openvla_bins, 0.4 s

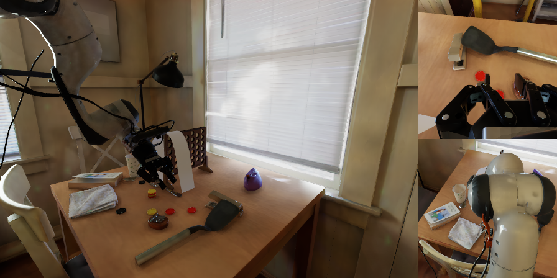R -140 153 716, 65 73 -21, -53 24 -81, 48. Camera 429, 0 -97 -23

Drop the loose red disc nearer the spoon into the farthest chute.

143 151 139 119 115 123 139
